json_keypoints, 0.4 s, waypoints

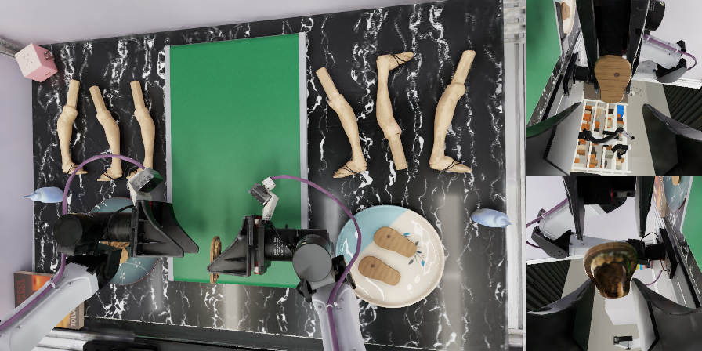R 290 -1 157, 0 100 2, -16 2 -99, 39. L 316 66 155, 1 -100 -3, 16 -3 99, 65. Camera 453 -198 705, -1 20 -98, -1 -98 -20
{"right": {"points": [290.2, -121.1, 154.9, 294.5, -1.6, 186.1, 285.0, -0.7, 127.5]}, "left": {"points": [314.8, 185.5, 158.6, 322.9, 64.4, 196.6, 309.1, 66.8, 113.3]}}

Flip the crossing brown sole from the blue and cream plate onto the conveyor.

{"right": {"points": [290.3, -121.1, 154.9, 291.4, -1.3, 166.7, 288.2, -1.0, 147.0]}, "left": {"points": [323.5, 156.3, 160.9, 326.6, 33.8, 195.0, 311.3, 39.3, 112.4]}}
